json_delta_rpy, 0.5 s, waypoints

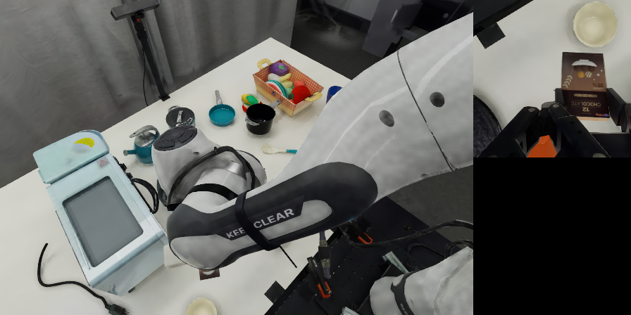R 390 294 180, -23 12 -97, 49 87 -1, 48. Camera 230 342 798, 42 -38 -82, -67 -74 0

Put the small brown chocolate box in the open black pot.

{"arm": {"position": {"x": 167.3, "y": -98.1, "z": 28.5}, "rotation": {"roll": 6.5, "pitch": -6.7, "yaw": 1.4}, "grip": 0.10}}
